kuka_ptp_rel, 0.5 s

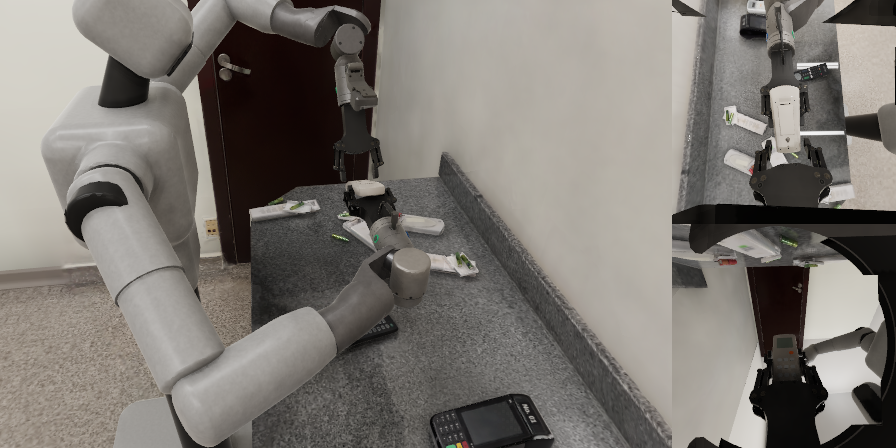R joints 41 52 -47 -92 -114 1 -62, 409 -49 206, -1 100 3, -100 -1 0, 49. L joints -132 30 123 -93 -83 35 -51, 409 -4 218, 0 -52 -86, -100 1 -1, 59. Camera 190 -812 666, 17 81 -56, 98 -20 1

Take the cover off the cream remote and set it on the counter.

R: GRIP(29.6)
L: PTP_REL {A1 2.00, A2 -8.48, A3 -5.97, A4 9.82, A5 -2.04, A6 4.50, A7 -1.70}
L: GRIP(34.3)
